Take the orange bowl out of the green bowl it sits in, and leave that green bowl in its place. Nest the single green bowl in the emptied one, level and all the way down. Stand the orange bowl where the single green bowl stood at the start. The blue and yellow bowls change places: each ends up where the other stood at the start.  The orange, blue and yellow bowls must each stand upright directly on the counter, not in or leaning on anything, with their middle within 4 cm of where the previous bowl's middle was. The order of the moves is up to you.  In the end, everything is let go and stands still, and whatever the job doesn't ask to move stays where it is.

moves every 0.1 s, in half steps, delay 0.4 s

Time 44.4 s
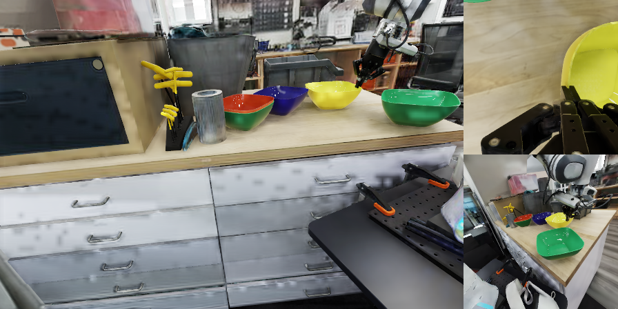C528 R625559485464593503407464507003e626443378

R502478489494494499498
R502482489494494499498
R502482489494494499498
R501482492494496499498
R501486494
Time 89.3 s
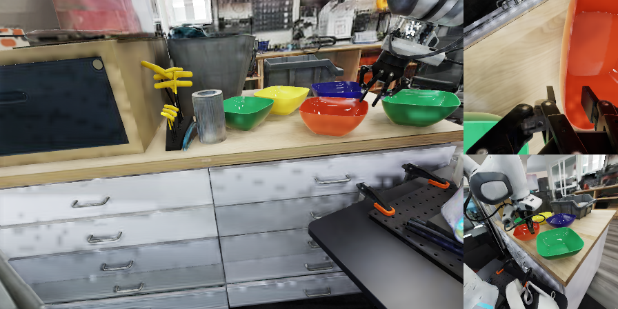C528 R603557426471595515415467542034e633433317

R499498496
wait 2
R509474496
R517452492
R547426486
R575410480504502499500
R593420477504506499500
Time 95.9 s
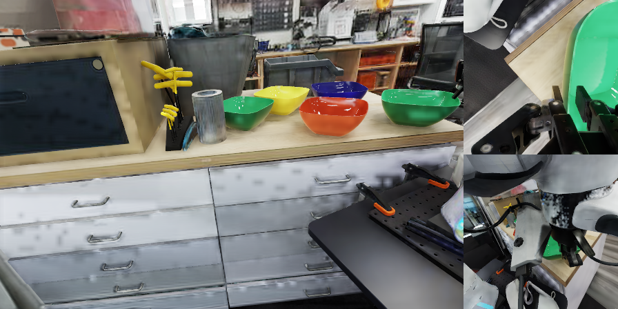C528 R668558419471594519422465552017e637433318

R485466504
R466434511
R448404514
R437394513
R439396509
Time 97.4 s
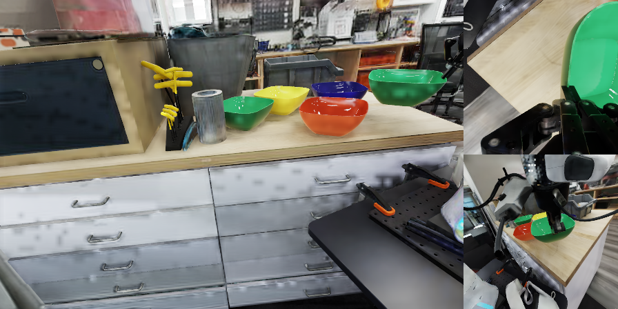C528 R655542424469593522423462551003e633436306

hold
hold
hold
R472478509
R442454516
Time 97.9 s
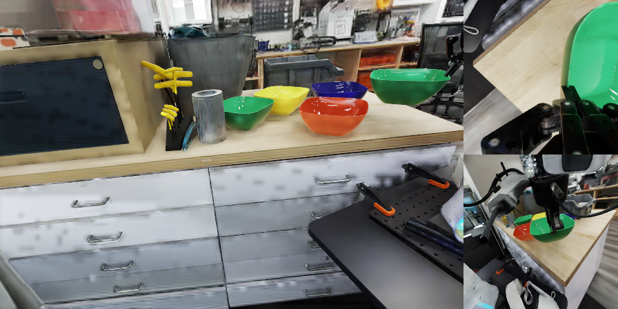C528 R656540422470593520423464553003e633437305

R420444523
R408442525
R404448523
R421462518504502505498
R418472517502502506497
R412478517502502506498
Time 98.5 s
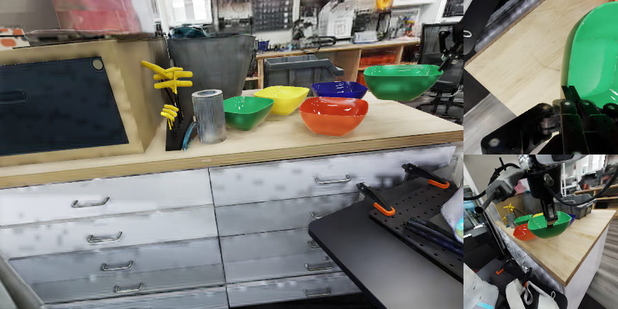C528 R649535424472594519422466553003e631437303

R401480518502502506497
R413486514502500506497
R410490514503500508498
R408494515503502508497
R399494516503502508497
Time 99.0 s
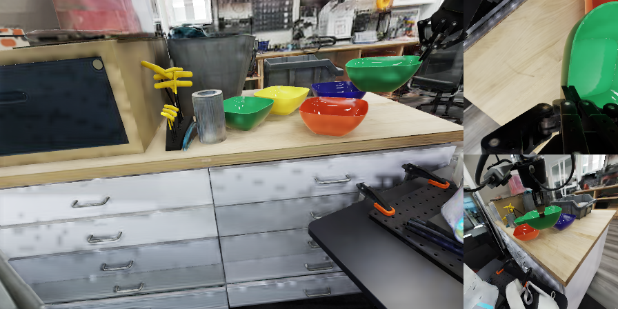C528 R635528427473594519422467553003e630438300

R415498514505502506497
R413498518506502505497
R410500521506502505497
R400500524506504505497
R416504521506504505497
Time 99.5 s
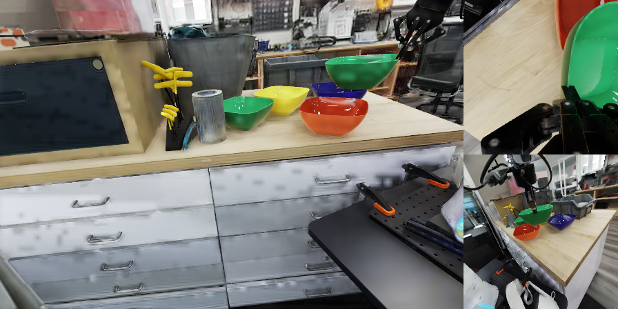C528 R620526429473595518422467553003e630439300

R415506524506504505497
R412508527505504506497
R402508527504502505497
R417508526504502505497
R413506528504502505497
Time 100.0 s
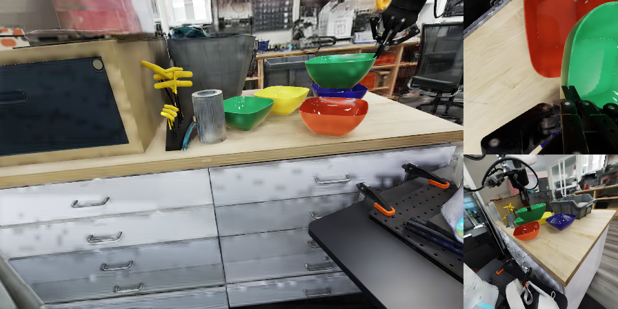C528 R604524430473594518422467553003e630438301

R409504532505504506497
R398502535503504508497
R413504531502502506497
R411504532502502506497
R408506535502502506497
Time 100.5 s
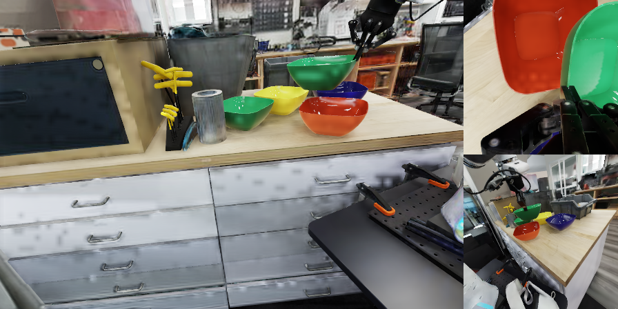C528 R590525432473594519422467553003e629437304

R398506535502504506497
R411506532502502506497
R407508530502502506497
R404510533503502508497
R394510533503504508497
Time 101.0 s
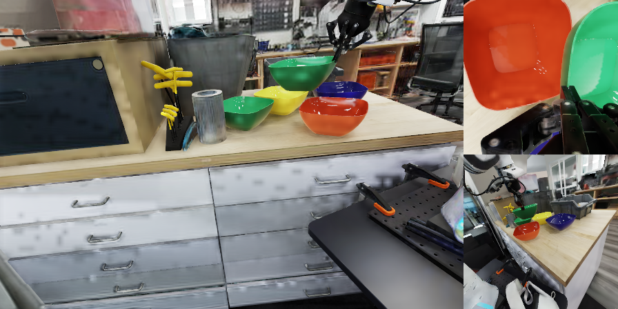C528 R575525434473594519422467554003e627434310

R409510529503504508497
R408514528500504507497
R406518529500502507497
R397520530502502506497
R413520528502502506498
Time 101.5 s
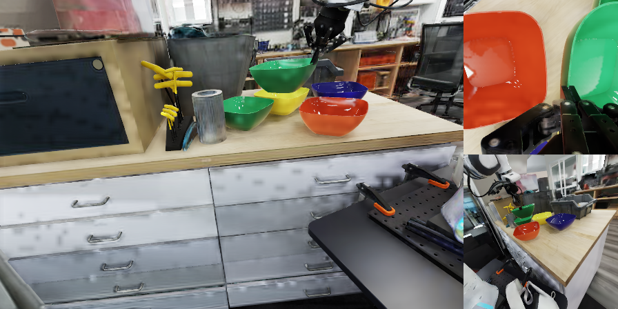C528 R560525436474594520422467554003e624432317

R415530527504502505498
R415540527504504505498
R408548525504504505498
R421542522
R433558521
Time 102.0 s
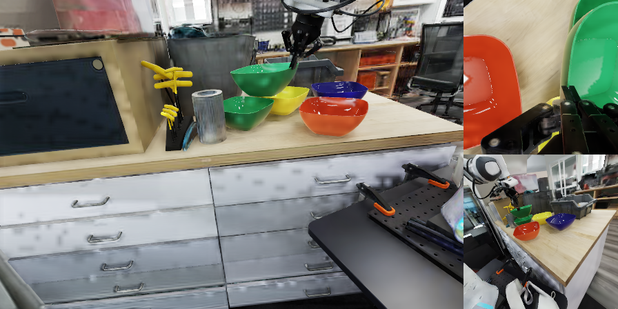C528 R545528437473594519423467555003e619431326

R446570521
R452578519
R459572516
R468566514
R475556514504502505498
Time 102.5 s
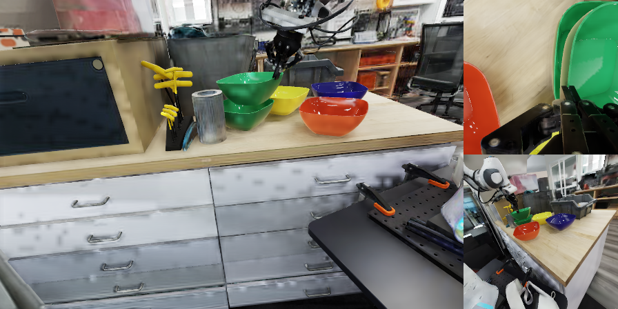C528 R532535438473594520424466555003e615431336

R481546512504504505498
R484540509504502505498
R486534508504502505498
R489526508504502505498
R490524507505502504498
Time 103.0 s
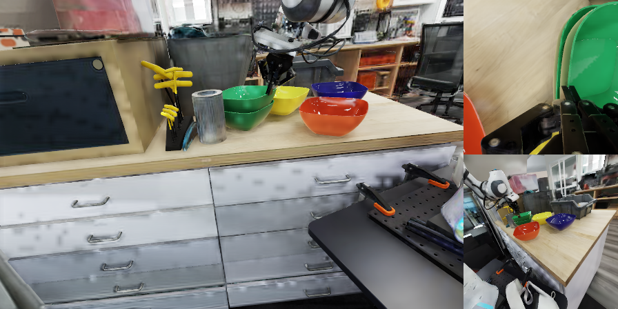C528 R528547439473594520424467556003e611432346

R490524507505502504498
R491526504505502504498
R491528504504500505498
R492522503504500505498
R494518502504500505498
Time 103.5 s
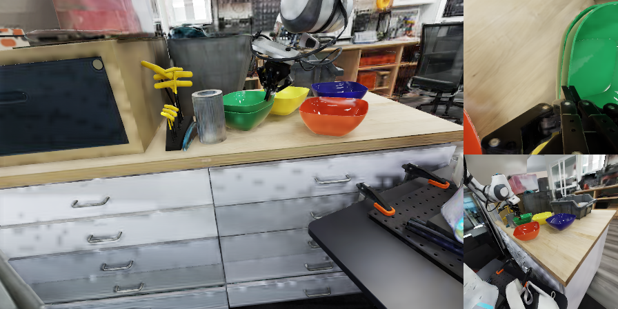C528 R527551439473594520425467557003e610433350

R495512504504500505498
R495510504505500504498
R495508504505500504498
R495508504505500504498
R498510501502500503532
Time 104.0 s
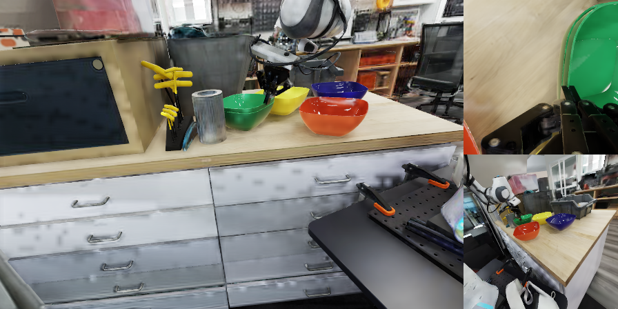C528 R526554439473594520425467557003e609434352

R500508500502500503532
R503506500501500502529
R503502500500500500520
R503502500500500500512
hold
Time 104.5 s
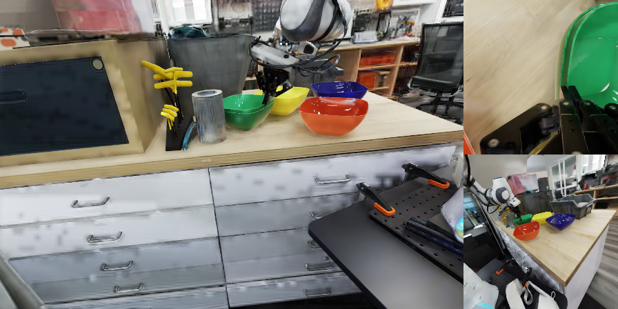C528 R525555439472594521425465556009e609434353

hold
hold
hold
R508478494
R514456489
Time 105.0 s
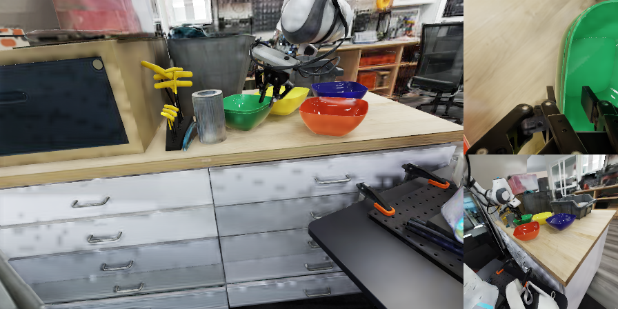C528 R525555440471593522425464556034e609434353

R527412479
R537374466
R544354459498498497540
R546346452499498496540
R537388459499498496540
R526434468498498497540
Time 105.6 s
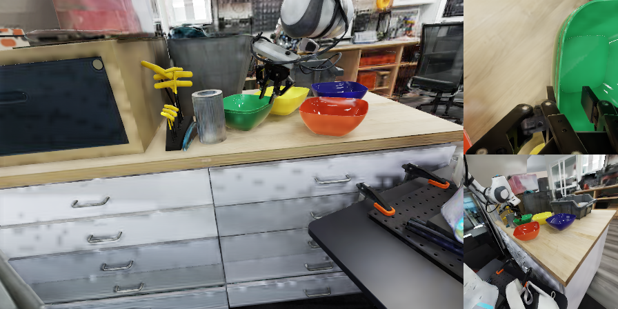C528 R526550440470593522426462556034e610433349

R517476477495498496532
R512500483495498496524
R510506487495498496515
R509504488495498496506
R506500491
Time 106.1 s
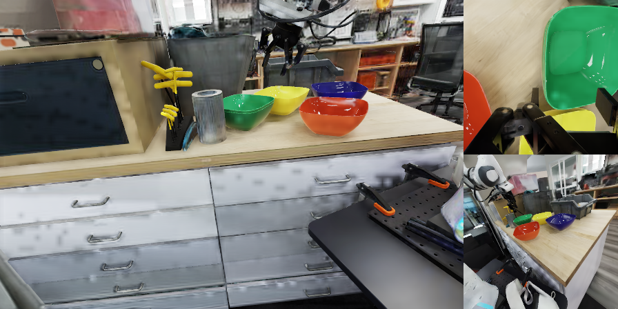C528 R531529436470592524427462556064e617431331

R504496495
R502494499
R501492502
R501494502
R500496503
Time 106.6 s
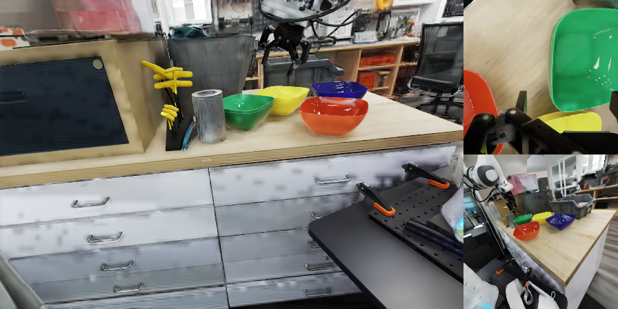C528 R532530434471593522426464556087e617431330

R500498503
R500498503
R500500503
hold
hold
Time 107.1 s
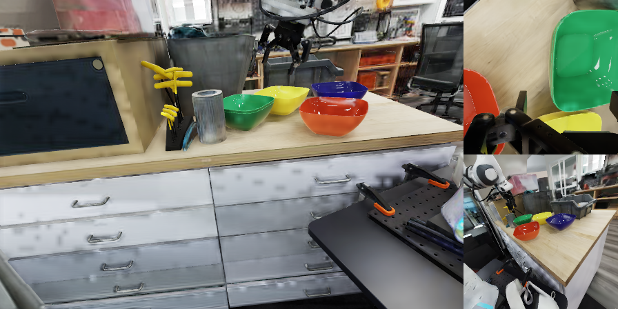C528 R532529434472593522425464556087e617431329

hold
hold
hold
hold
hold
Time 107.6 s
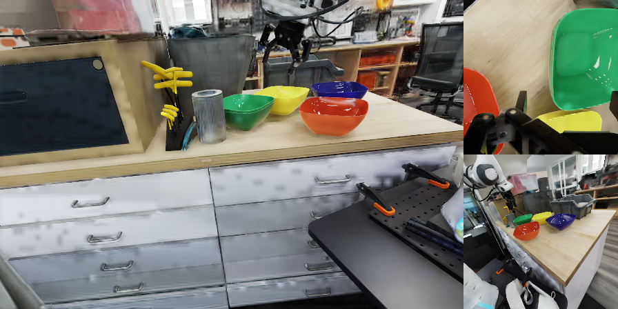C528 R533529434472593522426464556087e617431329

hold
hold
hold
hold
hold
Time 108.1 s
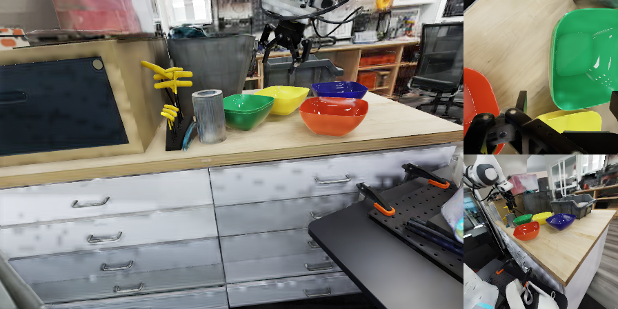C528 R533529434472593522426464556087e617431329

hold
hold
hold
hold
hold
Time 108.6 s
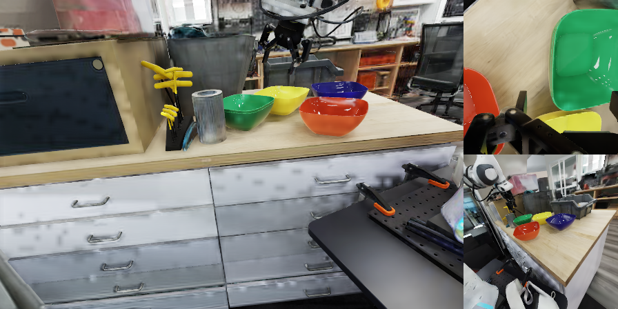C528 R532529434472593522425464556087e617431329

done
